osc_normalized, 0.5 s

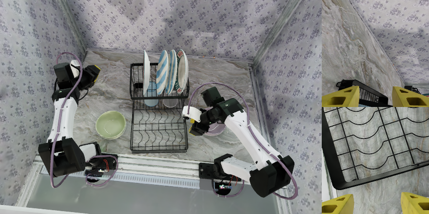R 159 -142 168, 3 47 -88, 99 -16 -5, 42. L 351 323 257, 86 -30 -40, 23 -48 85, 27. Camera -195 -22 947, 49 3 -87, 9 -100 1

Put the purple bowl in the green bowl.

[0.032, -0.315, -0.118, -0.017, -0.070, -0.254, 0.09, 0.000, 0.000, 0.000, 0.000, 0.000, 0.000, 0.40]
